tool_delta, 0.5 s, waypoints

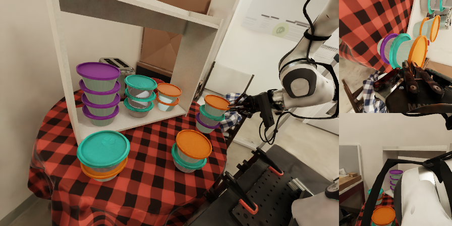R 389 307 604, -58 66 47, -53 -75 39, 11. Camera 494, 13 56 82, 97 -24 0

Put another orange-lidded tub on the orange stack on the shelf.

R503515492498501502489
